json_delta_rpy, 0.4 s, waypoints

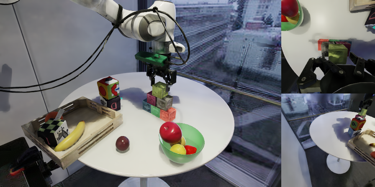R 716 -63 142, 0 0 -100, -4 100 0, 83. Camera 190 -490 483, 60 64 -48, 72 -69 0

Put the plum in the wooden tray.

{"arm": {"position": {"x": -4.4, "y": -1.3, "z": 18.5}, "rotation": {"roll": 0.0, "pitch": 0.1, "yaw": 0.0}}}
